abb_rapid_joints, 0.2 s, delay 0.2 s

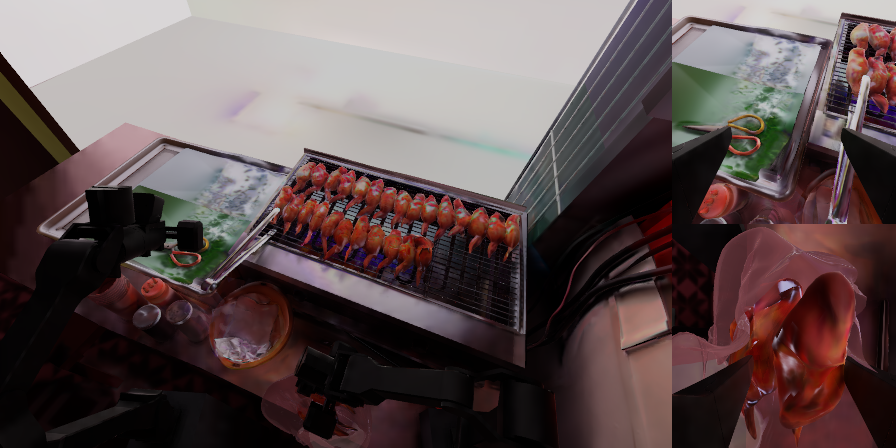R joints 73 96 48 -24 0 1, 95 -18 107, 9 30 -95, 95 -30 0, 66. L joints -1 70 73 -44 0 1, 351 333 384, 77 -1 -64, -2 -100 -1, 86. Camera -46 -51 914, 63 3 -78, 6 -100 0
T_ROB_R: MoveAbsJ [73.4,96.3,48.0,-23.5,0.2,0.8], vmax, fine, tool0;
T_ROB_R: g_MoveTo 65.8;
T_ROB_L: MoveAbsJ [-0.6,69.6,73.1,-43.7,-0.1,0.8], vmax, fine, tool0;
T_ROB_L: g_MoveTo 85.9;

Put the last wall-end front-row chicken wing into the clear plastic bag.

T_ROB_R: MoveAbsJ [72.4,92.9,59.5,-38.3,-0.2,-0.4], vmax, fine, tool0;
T_ROB_R: g_MoveTo 66.0;
T_ROB_L: g_MoveTo 86.0;
